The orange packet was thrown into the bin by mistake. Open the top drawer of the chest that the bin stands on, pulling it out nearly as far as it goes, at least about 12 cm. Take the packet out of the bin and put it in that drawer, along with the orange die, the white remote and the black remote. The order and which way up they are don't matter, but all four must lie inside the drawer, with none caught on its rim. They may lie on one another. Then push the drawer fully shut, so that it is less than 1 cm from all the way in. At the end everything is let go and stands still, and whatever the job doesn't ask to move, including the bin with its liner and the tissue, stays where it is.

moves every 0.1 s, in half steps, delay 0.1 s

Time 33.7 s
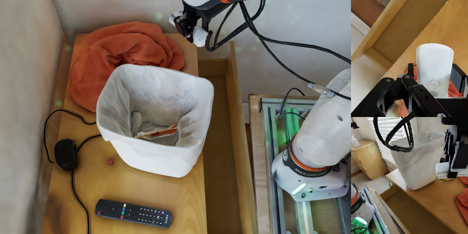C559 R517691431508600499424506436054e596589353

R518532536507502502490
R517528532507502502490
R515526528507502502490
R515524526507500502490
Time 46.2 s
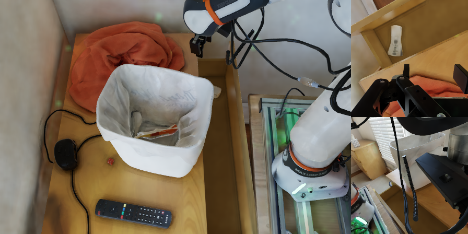C559 R523716441509600503456507410064e584590361

R450364412503496501500
R444366408501496502500
R438366404499494503500
R434372397499494503500
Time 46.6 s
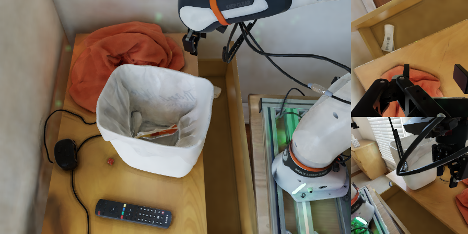C559 R517698427510599506460509409064e594589349

R432376393499494503500
R431386385498494501500
R431392379498494501500
R436412386
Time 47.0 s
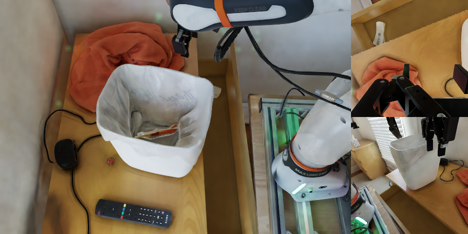C559 R510681411510599507464510407064e601590342

R442430396498496501500
R448444407
R458458431498498501500
R457464429
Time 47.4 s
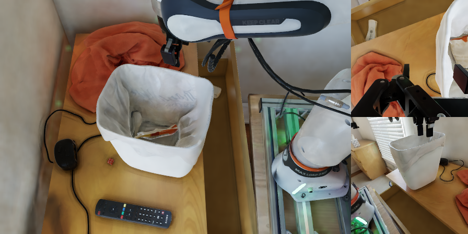C559 R504672396510599508467511406064e604591338

R456466421498498501500
R453464409498496501500
R458468420e494498507
R459470417e492498507
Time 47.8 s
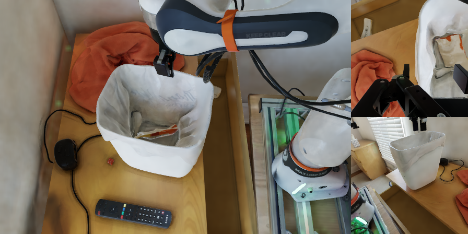C559 R499669384510599510469513406064e605592337

R459474413498498501500
R456476405498496501500
R459480417
R459484413
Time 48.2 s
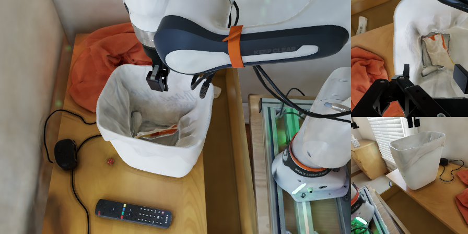C559 R497667375509599512471514405064e606592338

R460488408497498499500
R457490401497496499500
R459492413
R458498411497496497500
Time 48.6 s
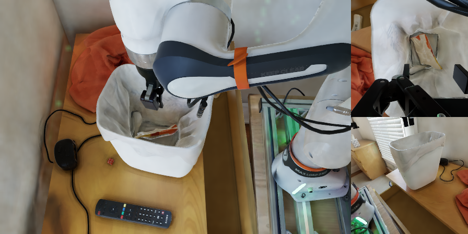C559 R494667363509599514473516405064e606592337

R457504407
R455508397497498497500
R458506411495498498500
R458514409495496498500
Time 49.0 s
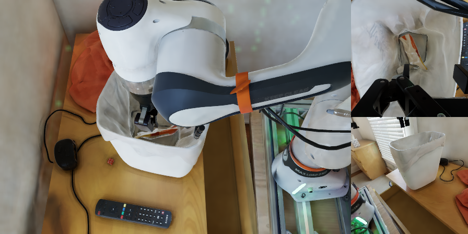C559 R491668352509598516475518405064e604592337

R458520409495496498500
R454528400495496498500
R457526412493498498500
R455536414493498498500
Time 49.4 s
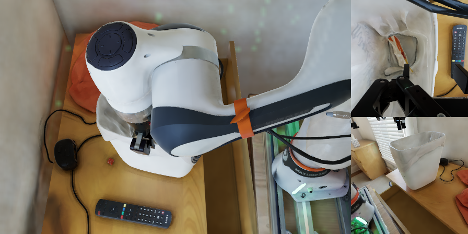C559 R489672341511598518477520405064e601591337

R457546418493496498500
R457556414494496500500
R462546425494496500500
R467556432494498500500
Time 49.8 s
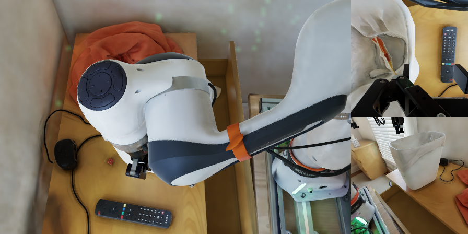C559 R487679331512598518479520404064e596590338

R472566440494498502500
R475578441494496502500
R478568451
R482572455
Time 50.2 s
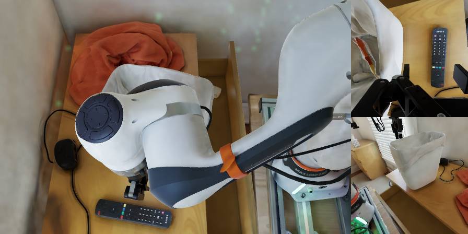C559 R486689324512598517481519404064e591590339

R485578461
R486588460497498503500
R486574465
R489578466495496504500
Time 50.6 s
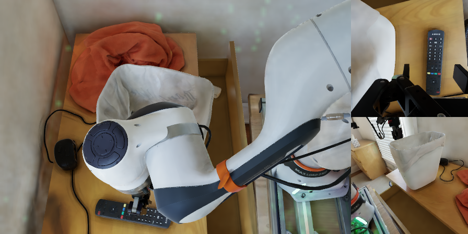C559 R487700321512598517482519404064e586590340

R489580468495496504500
R492588469496498506500
R490574470495498504500
R493578471495498504500
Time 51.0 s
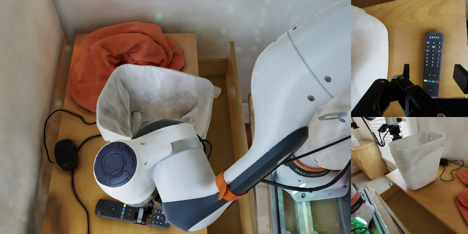C559 R488712319511598517483519403064e581590342

R491582471495498504500
R493586472493500505500
R491570471493500503500
R492564473493500503500
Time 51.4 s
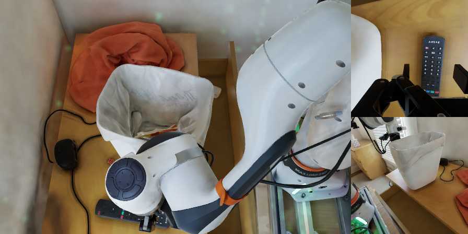C559 R490726318510598518484519403064e574591344

R488552475493500505500
R486548475493500505500
R486542475493500505500
R485534478493502503500
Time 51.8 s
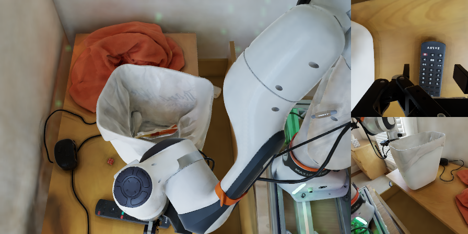C559 R491733318509598517485519403064e568593346

R483528479494502502500
R482524481494502502500
R480522482495502504500
R480522482493502505500
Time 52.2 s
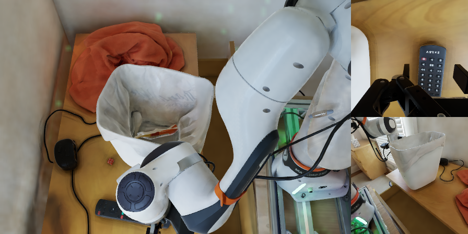C559 R492737317510598518485519403064e565594348

R480522482493502505500
R483516483493502503500
R480510482494502502500
R480504482494502502500
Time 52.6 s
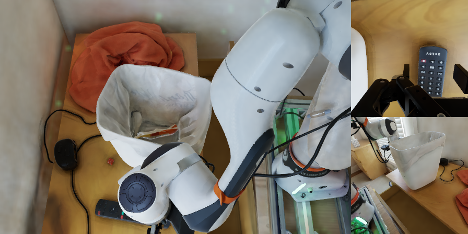C559 R492740318510598517485518403064e563594349

R477502481495502504500
R477500481495502504500
R477500481495502504500
R481500484494502502500
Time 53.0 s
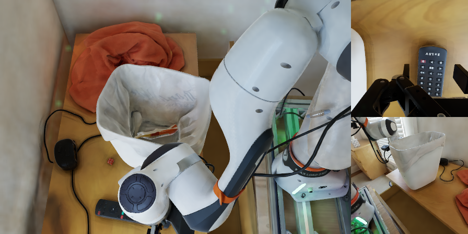C559 R492740317509598517485518403064e562595349

R484500487
R488500492
R494500496
hold
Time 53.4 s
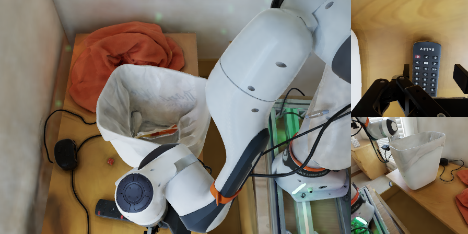C559 R490740315508599515484516403064e561595349

hold
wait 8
R505524507
R507550512
R508572514
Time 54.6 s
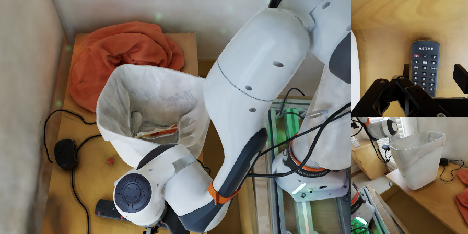C559 R489741316508599515484516403064e559596350

R511586511
R510576503
R507560497
R502538495
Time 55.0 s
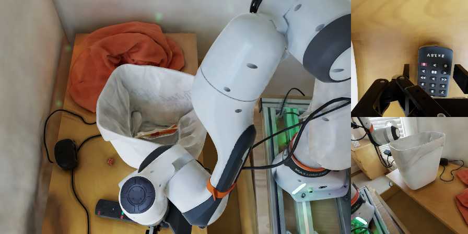C559 R491751318509598515484517403064e552599353

R497524493
R495514493
R495510493
R493508494
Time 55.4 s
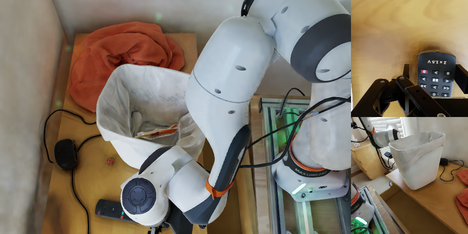C559 R492753318509598515484516403064e550600353

R493508494
R493508494
R493508494
R496508495
R496506495
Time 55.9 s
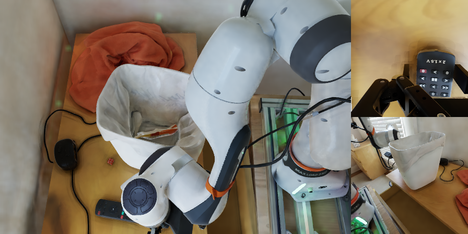C559 R491753318509599515484516403064e549601353

R497504497
R497502499500500500460
R500500500500500500460
R500498500500500500460
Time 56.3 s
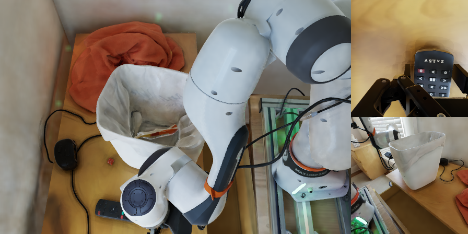C559 R491754318509599514484516403057e548601353

R501498502501500502460
R501498502501500502460
R501498502500500500460
R503498501500500500460
